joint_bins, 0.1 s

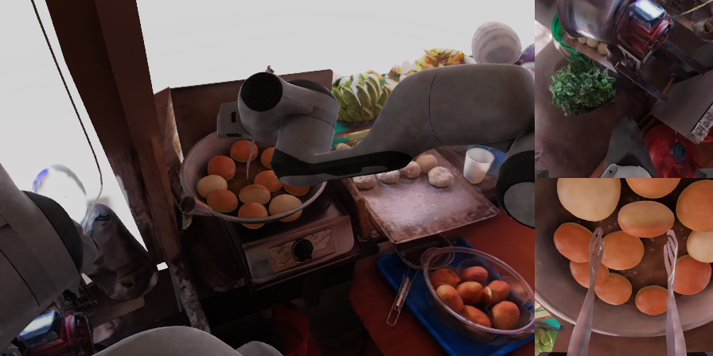R joints 52 20 -12 -98 -39 136 -59, 581 119 351, 61 -13 -78, 19 98 -2, 58. L joints 32 -59 15 -153 13 95 35, 154 512 408, 0 -1 -100, 75 -66 0, 78. Camera -242 279 983, 72 -15 -67, -20 -98 0

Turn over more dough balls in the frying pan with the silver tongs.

120 136 134 142 143 117 114 187 128 128 128 128 128 128 128 255
